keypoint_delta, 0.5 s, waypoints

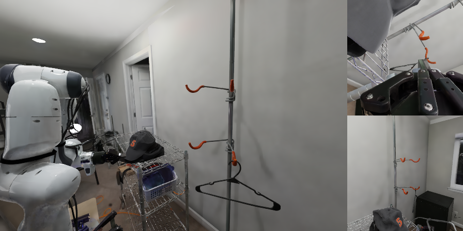R -324 353 716, 98 3 20, 12 -88 -45, 1. Camera 444, -1 15 99, 100 4 0

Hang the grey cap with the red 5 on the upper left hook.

R492555484470504583474427561
